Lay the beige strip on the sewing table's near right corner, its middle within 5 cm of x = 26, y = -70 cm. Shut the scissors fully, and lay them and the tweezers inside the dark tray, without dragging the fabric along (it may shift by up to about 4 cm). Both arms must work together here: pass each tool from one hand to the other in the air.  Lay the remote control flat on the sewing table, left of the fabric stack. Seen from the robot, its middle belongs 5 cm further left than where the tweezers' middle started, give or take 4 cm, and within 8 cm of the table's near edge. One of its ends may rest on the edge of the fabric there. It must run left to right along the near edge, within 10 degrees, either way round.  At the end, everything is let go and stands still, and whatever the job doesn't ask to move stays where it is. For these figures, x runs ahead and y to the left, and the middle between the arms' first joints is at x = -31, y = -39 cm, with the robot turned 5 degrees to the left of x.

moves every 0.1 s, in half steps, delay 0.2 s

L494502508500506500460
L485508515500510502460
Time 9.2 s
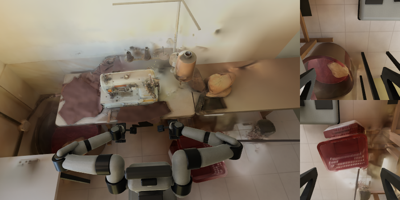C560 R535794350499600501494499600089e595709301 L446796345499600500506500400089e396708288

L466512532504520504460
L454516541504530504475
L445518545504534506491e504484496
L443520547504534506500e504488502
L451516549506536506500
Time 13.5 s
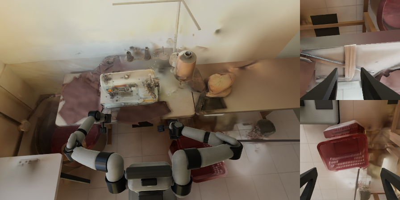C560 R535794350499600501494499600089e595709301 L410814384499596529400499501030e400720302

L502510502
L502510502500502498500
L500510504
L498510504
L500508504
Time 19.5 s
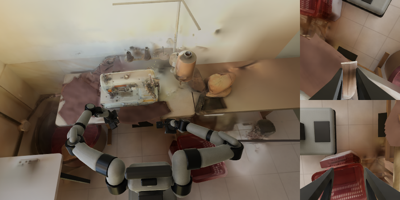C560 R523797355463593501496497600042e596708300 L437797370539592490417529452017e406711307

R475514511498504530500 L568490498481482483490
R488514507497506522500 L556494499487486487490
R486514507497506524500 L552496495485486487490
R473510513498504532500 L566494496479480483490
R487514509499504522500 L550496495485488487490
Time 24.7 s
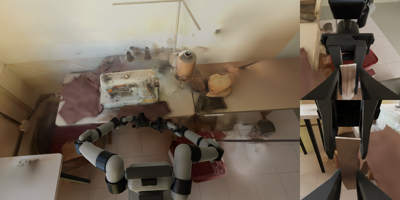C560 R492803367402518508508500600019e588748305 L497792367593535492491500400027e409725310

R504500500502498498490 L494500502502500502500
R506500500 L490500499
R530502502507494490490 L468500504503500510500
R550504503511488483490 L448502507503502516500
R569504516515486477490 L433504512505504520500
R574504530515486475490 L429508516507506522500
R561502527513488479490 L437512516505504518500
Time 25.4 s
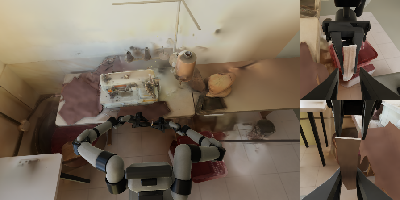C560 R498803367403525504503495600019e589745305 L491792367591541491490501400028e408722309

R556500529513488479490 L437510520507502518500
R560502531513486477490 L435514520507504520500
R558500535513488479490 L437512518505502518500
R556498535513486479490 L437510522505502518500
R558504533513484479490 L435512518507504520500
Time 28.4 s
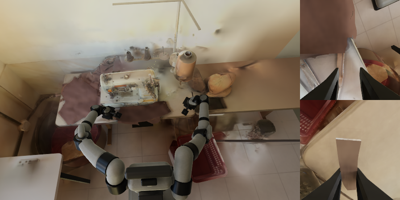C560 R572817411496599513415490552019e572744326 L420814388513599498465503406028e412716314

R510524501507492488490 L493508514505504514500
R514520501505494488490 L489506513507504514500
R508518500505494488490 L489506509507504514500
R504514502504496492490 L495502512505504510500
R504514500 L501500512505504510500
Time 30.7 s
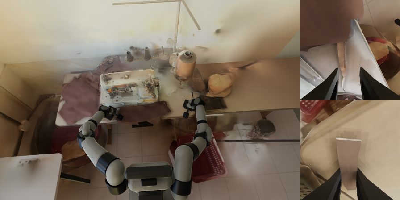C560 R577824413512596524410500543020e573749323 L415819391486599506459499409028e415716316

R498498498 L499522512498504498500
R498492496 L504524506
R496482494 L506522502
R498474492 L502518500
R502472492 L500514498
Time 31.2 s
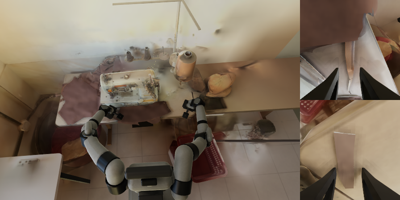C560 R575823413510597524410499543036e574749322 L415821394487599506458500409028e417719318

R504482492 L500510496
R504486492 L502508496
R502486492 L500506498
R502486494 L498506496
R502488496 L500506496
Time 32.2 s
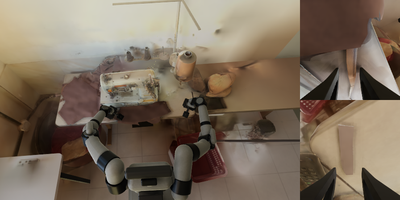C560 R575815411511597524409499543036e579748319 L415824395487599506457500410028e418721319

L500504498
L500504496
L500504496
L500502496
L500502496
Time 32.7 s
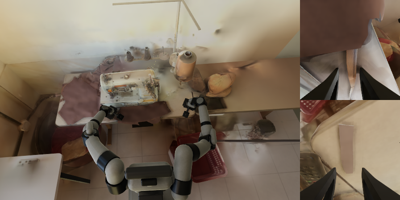C560 R575815411511597524409500543036e579748319 L415824395487599506457500410028e418722319

L500502498
hold
L500502496
R496492494498504504500 L500504496500500500472
R491486487493506510500 L500502498500500500472
R479472475489510517500 L500502498500500500485
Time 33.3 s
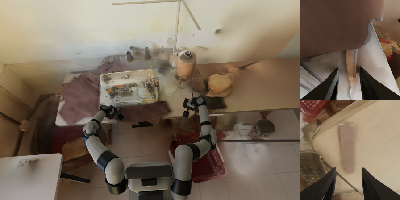C560 R575814410511597523410500543036e580748318 L415824395487599506457500410021e418722319

R472458464487514525500 L500502498500500500490
R470450460484518527500 L500502496500500500490
R475454454482518527500 L500500494500500500490
R486474471489510515500 L500502494
R480482471489512515500 L497500482
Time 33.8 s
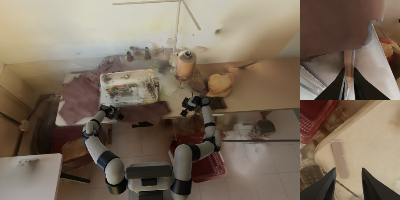C560 R567805403492599512417487554036e585745314 L416824395487599507457500410011e418721319

R460480462485516525500e527470480 L496498468
R444478457482516529500e527466480 L491484455
R448480465482518527500 L487470453
R465478488493512518500 L485472473
R469488484493510518500 L494448494502496494490
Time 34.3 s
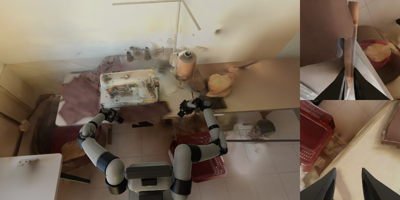C560 R556801393473596500428480567036e591741309 L416824387488599505456499410011e414718315

R457494474487514523500 L508432494499494486490
R457494476489512519500e511482489 L510436495499496488490
R461494480491512518500e511480491 L520446493497494484490
R461486480491514522500 L547450491493494476490
R463478490495514522500 L553456491493496476490
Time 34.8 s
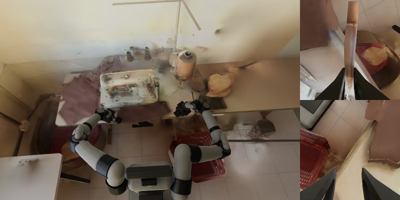C560 R546799386457590493440476576036e594739306 L417813383495600504459502409011e409710309

R465488486491512520500 L554464493493496478490
R465494482489514519500 L563474488493494478490
R459492480489514521500 L573478486493494476490
R477494489495508514500 L544486493495496484490
R479496489495508514500 L538486494495494486490
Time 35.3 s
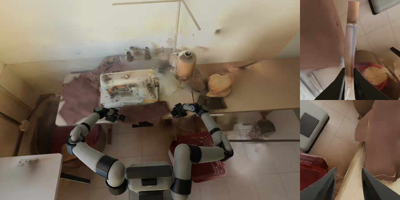C560 R536794382440580492453474584036e596737304 L432806379517599498463505407011e407707306

R471492486491512518500 L555486485493494480490
R463492482489514521500 L571484484491494475490
R465494482489514521500 L571482486491492473490
R465492482489514523500 L569484486492492471490
R467492484489514521500 L561486487493494476490
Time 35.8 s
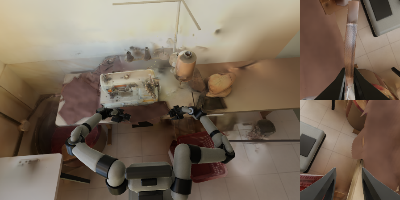C560 R528793378428569491465475590036e597737301 L447802376535594495468507406011e406708306

R467494484489516521500 L561486487493492474490
R465494484487516523500 L571480488494492470490
R473496486489512519500 L557484491493494476490
R473494486489514521500 L557484491493494474490
R467490486487518525500 L567480492492492465490
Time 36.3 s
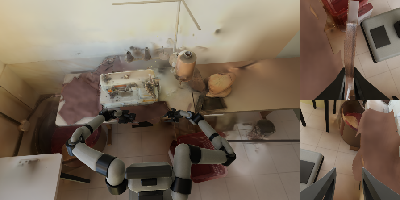C560 R519790373415553493480480596036e598738298 L463799372555583491475506403011e405711306

R475496489489514517500 L553486491495494474490
R477498489489514519500 L549490491493494476490
R472490490486518527500 L561482491492492465490
R465490486484520529500 L571480490490492459490
R463494484484518527500 L565486488490492461490
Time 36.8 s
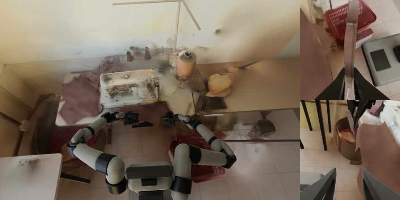C560 R512788369406535499495489599036e599740295 L476796370574567490482505402011e405717306

R478492493493512518500 L540488494495494476490
R478492501497508510500 L534488496495494478490
R472488504500506508500 L536484500495494476490
R472488502500504508500 L534488498495496478490
R476490507 L528496498497498486490
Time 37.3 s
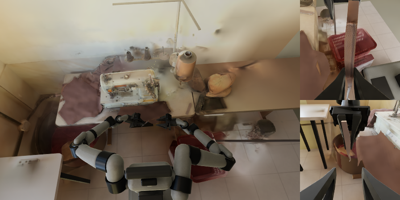C560 R506788366402521506506499600036e598744293 L487794367589546491489502401011e405724306

R477494509 L524494503499496490490
R478492507 L522492505500496492490
R484492507 L518494505500498492490
R492494508 L512492505
R492494508 L512494505
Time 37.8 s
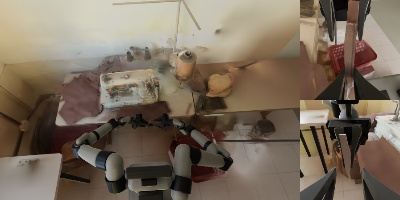C560 R500787366402517507507502600036e597747293 L493794366593537492491500400011e406729307

R488494507 L510494505
R488492507 L512496505
R487492509 L510498505
R490494507 L510498505
R494494508 L508498504
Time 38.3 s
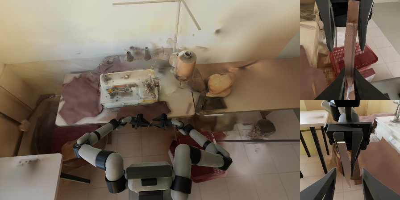C560 R498786366402517507507501600036e596748294 L495794366593535492491501400011e406730307

R498496508 L504500502
R498496508
R498496508 L500500504
R500496508 L500498504
R500498506
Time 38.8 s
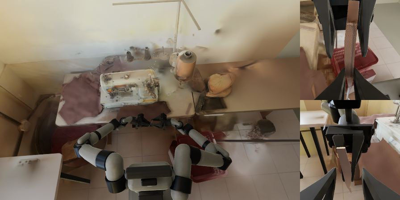C560 R497786366402517507507501600036e596748294 L497793366594534492491501400011e407731308

hold
hold
hold
hold
R500500496500500500465
R501500490500500500465
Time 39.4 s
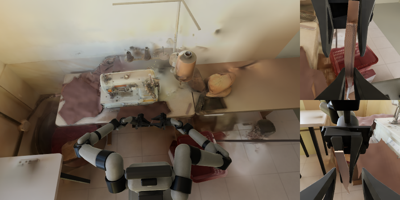C560 R497785367402517508508500600036e595748295 L496794366594534492491501400011e407731308

R500500492500500500479
R500500494500500500490 L502500494
R500500496500500500490 L500500496
R500500496500500500490
hold
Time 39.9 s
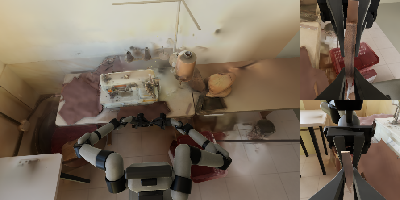C560 R497785366402518508508499600011e596748294 L496793367594534493492501400011e407731308

hold
L500500498500500500514
L500500500500500500512
L500500500500500500510
hold
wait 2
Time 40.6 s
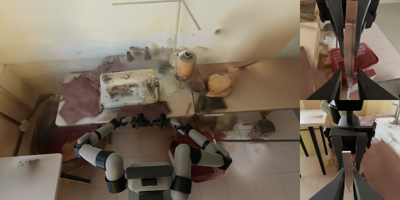C560 R497785366402518508508499600011e596747294 L496793367594534492492501400021e407731307

R504500500 L496498502
R508502498500500498490 L494498502502498502500
R536508502503498488490 L472496506506498506500
R562512505505496480490 L451496511509496511500
R550508509505498484490 L457496512509496511500
R547502515505498484490 L463498516510498509500
R559504519507496482490 L461500522512498509500
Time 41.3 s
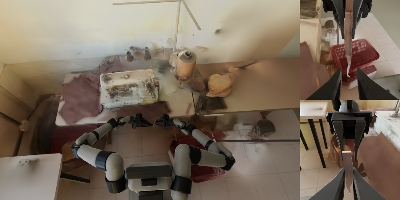C560 R504787366404525508507497600011e598743293 L491793367592538494493503400021e405728306

R577506526509496476490 L448504527513496513500
R553504521505498482490 L455502523509496511500
R549504519505496482490 L456502526510496509500
R563508526505496480490 L454506529511496511500
R576506534507496476490 L446510535513496513500
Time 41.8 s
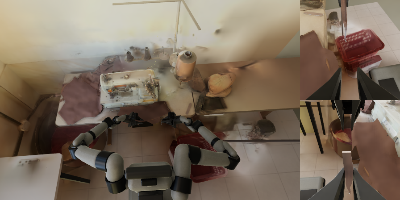C560 R516788370408537507504492600011e601735293 L482794371589546499493510401021e403725304

R551502523507498482490 L458506526510496509500
R549502521507498482490 L460504526510496509500
R563504526507496480490 L454508525511498511500
R576504532507496476490 L444510535513496513500
R553498525507498482490 L459506524508496508500
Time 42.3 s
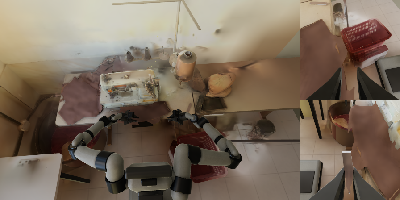C560 R530790375414551507500487599011e602731294 L473796377585552504494517402021e403724304

R549500521507496484490 L461506522508496508500
R561504523505496480490 L456506526511498511500
R576504534507498476490 L446510533513496513500
R549498525507498484490 L465506522508496508500
R547500523505496484490 L467506522508496508500
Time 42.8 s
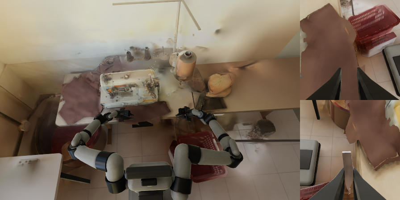C560 R546792381424565508495482598011e602728295 L462798383580559510494525403021e403724304

R557504523505496480490 L460508526511496511500
R572502532507498478490 L450508533513494511500
R549496525507498486490 L469506522510496507500
R545498523505496484490 L471506520510498507500
R557504525505496480490 L469506524512498509500
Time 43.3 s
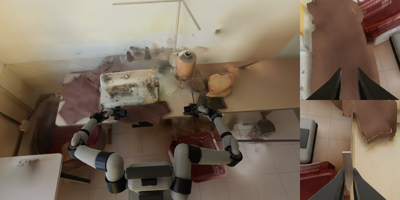C560 R560793386435575510490478597011e601729296 L453800388574565517494531405021e403724305

R572502534507498476490 L456508530513494513500
R545496525507498486490 L471504518510496509500
R541498522507496486490 L473502519510498507500
R557502525507496480490 L464502526514496509500
R568500530507498476490 L456506530513494513500
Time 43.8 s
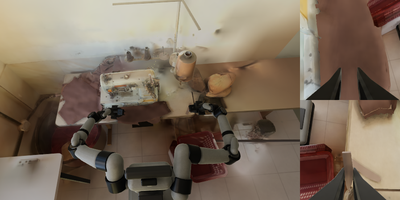C560 R573795392447584512484476596011e600731299 L446801392568569523493537408021e403725306

R564498532507496476490 L460510526513496513500
R564500532507496474490 L462508528515496513500
R555500527507498478490 L469508522513496511500
R555498527507496476490 L471514520513496511500
R564500530510496472490 L469520524515496513500
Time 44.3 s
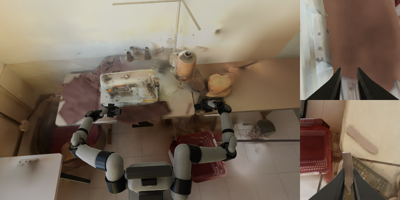C560 R590797398465592516476474593011e597733303 L436803398559574532491546412021e404725307

R547498525507498480490 L477516519511496511500
R540504528509498478490 L481520519513496513500
R548510537512496471490 L477528523517494515500
R546520539512496467490 L475534523517494517500
R532526538514494469490 L475534519515494519500
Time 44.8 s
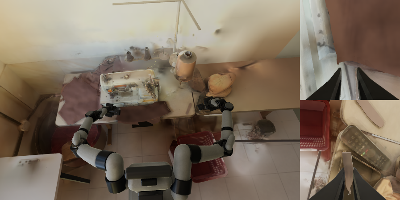C560 R604799403486597521466476591011e594735307 L431807403550575542487555418021e405727308

R513516527509496482490 L485518513511496511500
R515518519507498482490 L487514511511496511500
R521516523509498476490 L485518511513494513500
R515518521507498480490 L487518509511496511500
R505514518507498482490 L496512508512498509500
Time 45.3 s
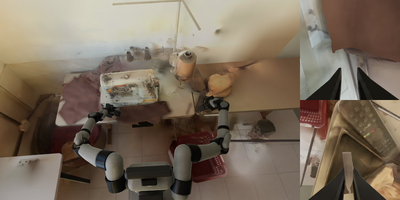C560 R613804409508596528457478587011e591738311 L425813407539575553483562424021e406730308

R507514516509498480490 L493510510511496511500
R507512514509498482490 L494510506509498511500
R510512507505500486490 L496508504508498508500
R510510505505500486490e500498500 L496506506510498507500
R506506508505498486490e500496500 L498506504510498507500
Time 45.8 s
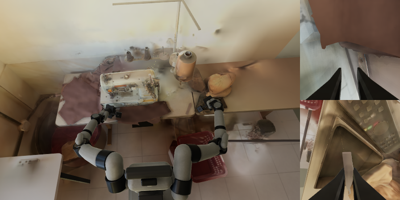C560 R614808413522591534451479585011e590740311 L423816409531574560479567428021e406731308

R510502509505498484490 L496506504508498508500
R511494515509500484490 L498506504508498508500
R507500512507498486490 L496504506510498507500
R506506502502500492490 L500502502506500504500
R502504500
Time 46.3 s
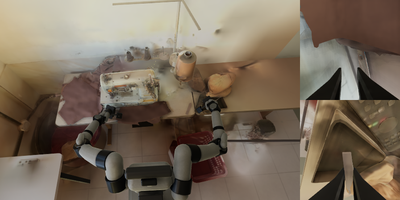C560 R616809414532587539447482583011e590740310 L422817410525572565476569432021e406732308

hold
hold
hold
hold
hold
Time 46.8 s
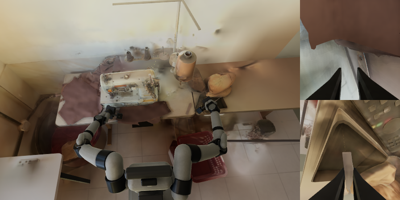C560 R617810414534586539447483583011e590741310 L422818410524572566475570433021e406732308

hold
R502502502 L500504508502500498479
R504504504498498500490 L497510512502500498479
R510508509494498498490 L499520514500500498491
R509510515494496500490 L499526514
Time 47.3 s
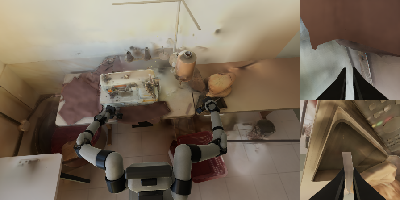C560 R617810414534586539447484583011e590741311 L422818411524571567475571434004e407733308

R503506522496496500490 L502526508
R503504522496496500490 L506524502
R497506518 L504522498
R493508514498496502490 L500518498
R494512508 L498514494
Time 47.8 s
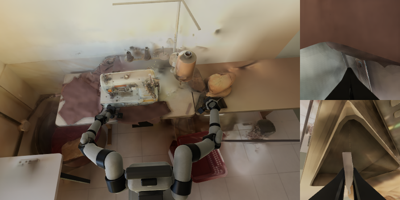C560 R621815416536587534446490583011e583741318 L422823413524571567475571434000e410737311

R494512506 L498510492
R492512506 L497510482
R494512504 L494508472
R494510504 L488508463
R492508504 L482510461
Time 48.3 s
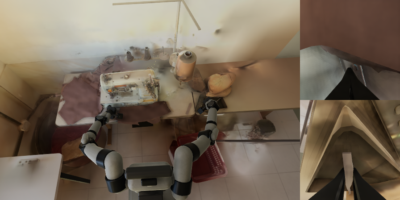C560 R621818417536587533445491583011e577741324 L422824412525570567474572435000e410738311

R492508504 L480508459
R494510502 L482508459
R494510500 L482508459
R490510497 L482506463
R492512496 L485496473
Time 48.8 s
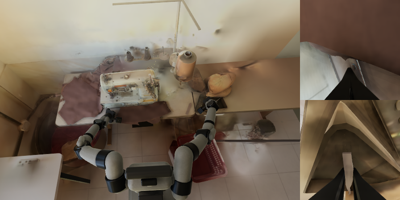C560 R621818418536587535445490583011e574742326 L420824404525570567474572435000e406735306

R496508494 L489488485
R496508496 L492478496
R498506496 L494468504
R498504498 L494470504496496502500
L492476498490494501500
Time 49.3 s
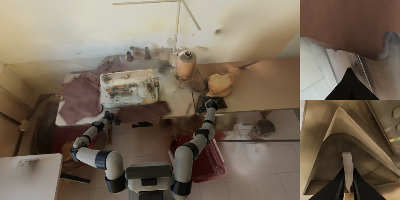C560 R620819418535587534445490583011e573743326 L419822400525570567474571435000e403731303

L495488490478486503500
L493494488468480504500
L497494488466480504500
L497492490466480504500
L497496488464480502500
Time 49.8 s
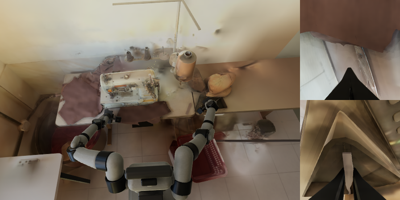C560 R620820418535587534444490583011e573743326 L419819398517581556480559422000e402725302

L503496488464480502500
L507496490466480502500
L504496492466480502500
L504498492464480502500
L498496494464478504500
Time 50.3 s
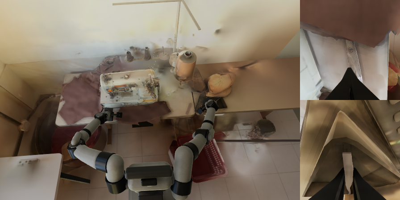C560 R620820418535587534444490583011e573743326 L418818395505595531494531405000e404722306

L502492498466478502500
L506494496466480502500
L506496498480488501500
L508496502494496498500
hold
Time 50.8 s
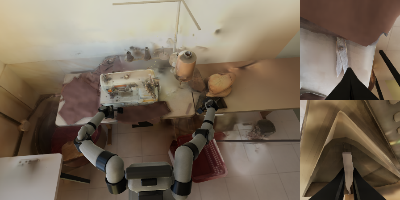C560 R620820418535587534444490583011e572743326 L417818392499600503510503401000e410722313

hold
hold
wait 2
L496500498
L496500498
hold
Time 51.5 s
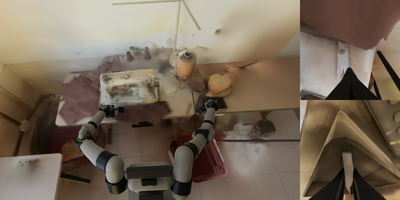C560 R620820418535587534444490583011e572743326 L418818393499600501511502401000e411722314

hold
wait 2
R500500500500500500514 L502500500498500500534
R500500500500500500510 L502500500498500500534
R500500500500500500509 L500500502500500500526
L504500502502502500507
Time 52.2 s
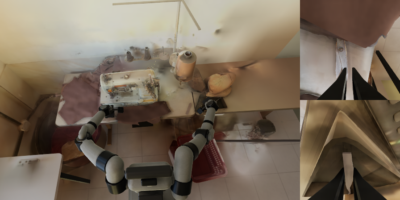C560 R620820418535587534444490583016e572743326 L417818392499600500512500401017e411722314

L504500502
hold
hold
R500498500 L500504504
R500498500 L498508506
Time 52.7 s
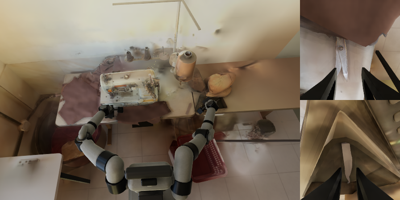C560 R620820418535587534444490583020e572742327 L417818392499600500512500401033e411722314

R498486498 L495518512498500500500
R496476496 L489526513
R504458498e474404537 L494528504
R512440505506504498500 L500526500
R501454514506502498500 L496516498
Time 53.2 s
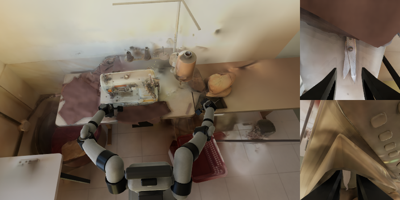C560 R617822415533589532443492582020e571736329 L416820395500600501512501401033e413725316

R489466515 L494512496
R487474509 L496510496
R498478502 L496510496
R498474508 L498508498
R495474510 L496506498
